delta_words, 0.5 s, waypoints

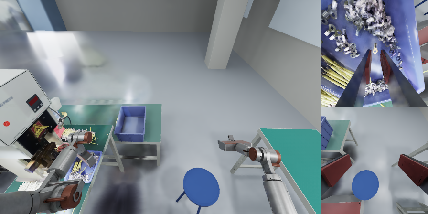R 441 789 548, 2 70 71, 100 -3 0, 84. L -484 935 462, 0 100 -1, 84 -1 -54, 15. Base. Camera 955, 0 66 75, 100 0 0

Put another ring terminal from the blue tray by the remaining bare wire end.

R right 0 L right 2 down 2 away 9 tipaway 0 close 1
